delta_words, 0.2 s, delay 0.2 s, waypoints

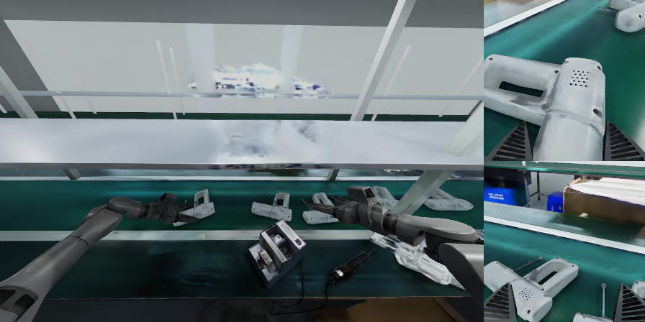R 353 464 439, -30 50 81, 94 0 35, 119. L -264 640 504, 62 64 45, 58 1 -82, 88. Base. Camera 665, 1 51 86, 100 -1 0

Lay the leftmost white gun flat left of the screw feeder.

R down 1 tipaway 0 L left 5 up 29 near 3 tipaway 0 close 40 B499500500
